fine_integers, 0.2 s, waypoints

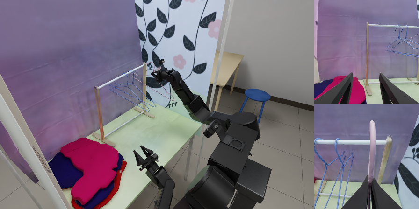R 752 -279 438, 99 0 -16, 0 -100 2, 4. L 518 137 221, 90 -11 43, -12 -99 0, 44. Base. Camera 55 581 942, 50 -66 -56, -79 -61 0
75167,-27899,43807,23806,196,20330,380,51768,13722,22146,16244,-978,25743,4375,0,0,0

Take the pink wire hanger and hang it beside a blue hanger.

75774,-28162,43802,23859,178,20239,0,51759,13703,22134,16229,-1002,25758,4460,0,0,0
